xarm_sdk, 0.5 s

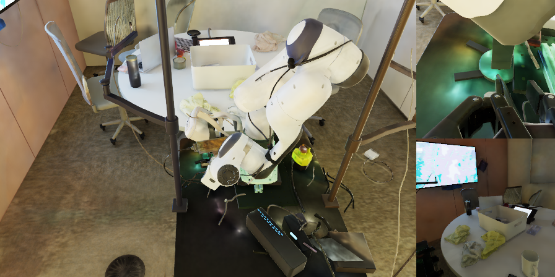R -23 170 62, 81 10 -57, 17 -98 7, 33. Camera -951 201 955, 76 0 -64, 0 -100 0
arm.set_servo_cartesian([-23.2, 169.5, 62.5, 172.7, -54.7, 15.8])
arm.set_gripper_position(324)

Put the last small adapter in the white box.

arm.set_servo_cartesian([-56.8, 168.4, 48.5, 173.5, -50.7, 15.2])
arm.set_gripper_position(333)
